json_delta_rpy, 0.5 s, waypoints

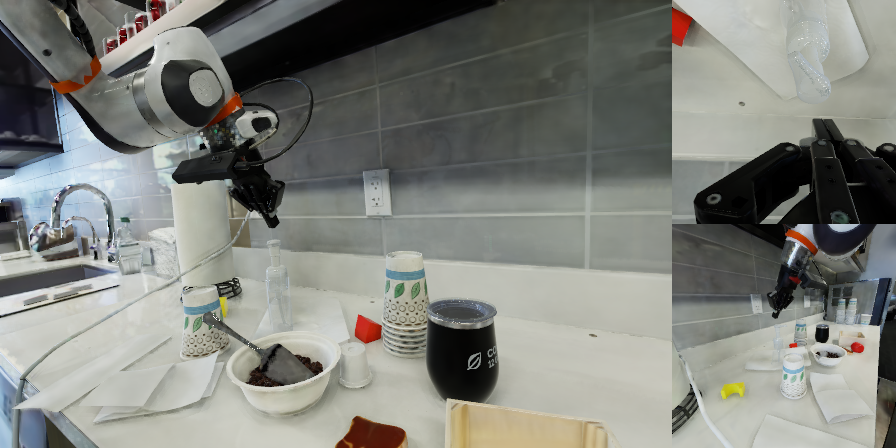R 508 238 229, 48 12 -87, -24 97 0, 0. Camera 136 -324 281, 70 71 -10, 71 -70 -7

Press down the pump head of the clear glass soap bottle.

{"arm": {"position": {"x": -3.7, "y": -4.8, "z": -27.5}, "rotation": {"roll": -0.3, "pitch": 0.1, "yaw": -0.2}}}
